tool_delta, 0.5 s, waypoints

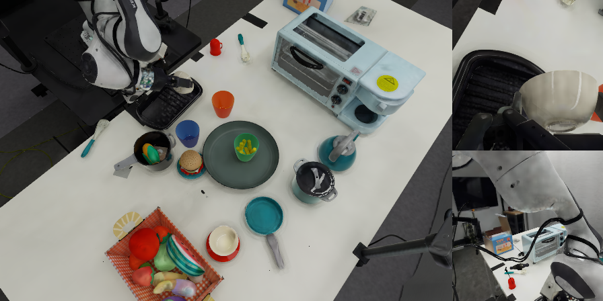R -144 771 648, 53 71 47, 84 -36 -41, 79. Camera 880, 1 89 45, 100 -1 0

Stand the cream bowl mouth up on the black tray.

R467453480506515546461
